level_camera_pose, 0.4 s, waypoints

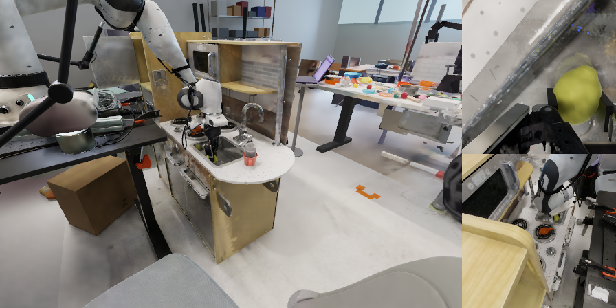R -85 495 828, -3 99 -12, 23 12 97, 36. Camera 447, 0 49 87, 100 0 0
R479624457497599488523512597036

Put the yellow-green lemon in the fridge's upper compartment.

R478617457497599488523512596000
